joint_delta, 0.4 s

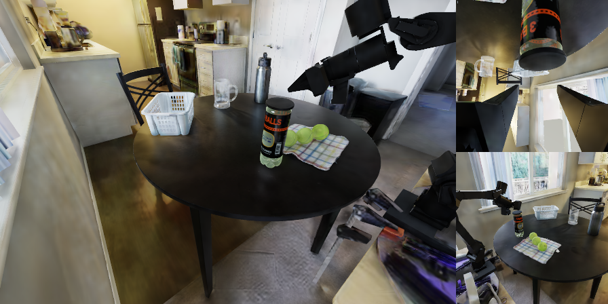R joints 19 72 63 -23 0 179, 373 126 272, 80 28 -53, -33 94 -1, 51. Camera 66 591 410, 66 -51 -56, -61 -79 0

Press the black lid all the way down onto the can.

R502452455522501501535
